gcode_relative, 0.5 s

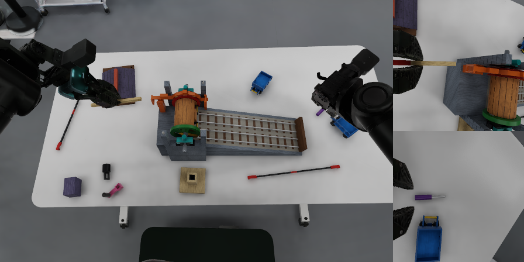R 561 -380 70, 24 -27 -93, -75 -66 0, 28. L 531 258 176, 7 -51 -86, -99 -12 -1, 8. Camera 146 -4 860, 39 4 -92, 2 -100 -4

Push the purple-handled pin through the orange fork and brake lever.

T1 G91 G1 X0.0 Y0.0 Z0.0 A0.0 B0.0 C0.0 S28.5
T2 G91 G1 X3.1 Y-14.7 Z3.0 A1.6 B0.4 C-4.4 S0.0
